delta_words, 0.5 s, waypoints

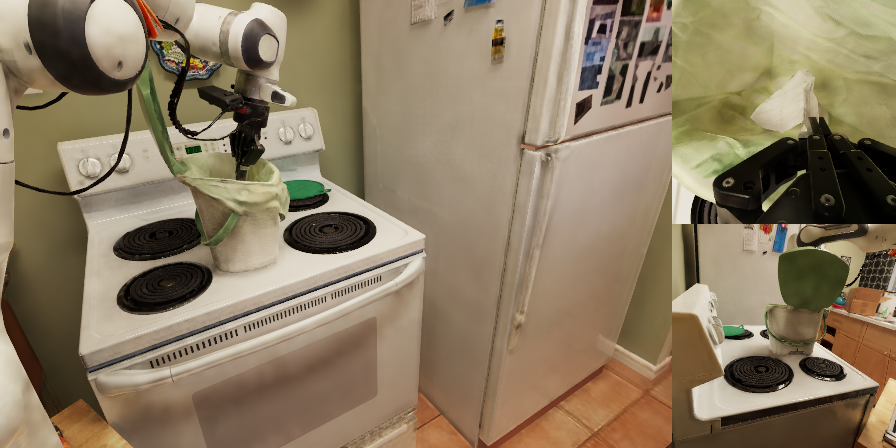R -233 265 842, -31 94 -12, -61 -10 79, 3. Camera 457, -2 43 90, 100 5 0

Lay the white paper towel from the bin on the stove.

R right 52 up 137 near 20 tipaway 24 cw 10 tipright 5 close 3
